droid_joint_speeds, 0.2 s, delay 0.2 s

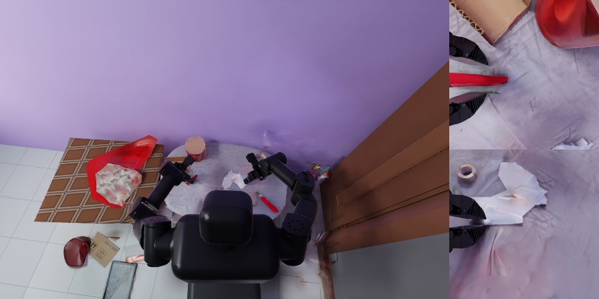R joints -56 -29 79 -60 -74 57 13, 442 -145 17, -2 38 -93, 48 -81 -34, 9. L joints -28 31 -39 -80 3 60 -45, 456 217 16, 12 -32 -94, -71 -69 14, 43. Camera -89 12 1426, 48 -1 -88, 0 -100 1

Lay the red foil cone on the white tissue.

[0.00, 0.00, 0.00, 0.00, 0.00, 0.00, 0.00, 1.00, 0.00, 0.00, 0.00, -0.01, -0.01, 0.01, -0.01, 0.68]
